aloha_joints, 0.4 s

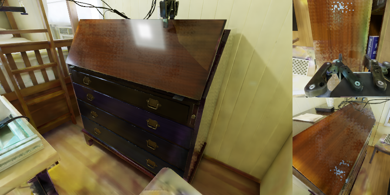R joints -51 43 41 -59 -25 99 74, 676 -345 268, 8 1 -100, 100 1 8, 56. Camera -9 -693 285, 72 50 -47, 57 -82 1
[-0.893, 0.755, 0.715, -1.030, -0.445, 1.733, 1.283, 0.63]

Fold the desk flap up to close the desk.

[-0.832, 0.824, 0.690, -0.930, -0.462, 1.741, 1.281, 0.64]
